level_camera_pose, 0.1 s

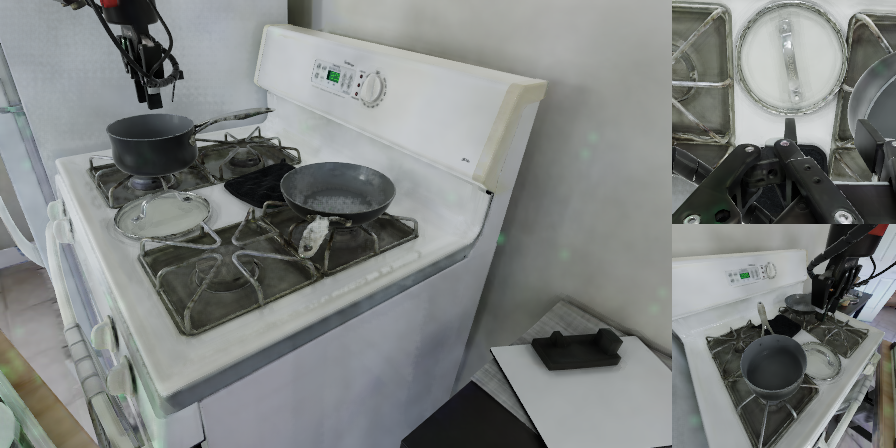R -302 195 688, 3 100 -2, -64 3 77, 48. Camera 437, 3 52 85, 100 -5 0
R425549422503600498436503577048

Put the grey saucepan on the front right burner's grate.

R422553432501600499441501581049
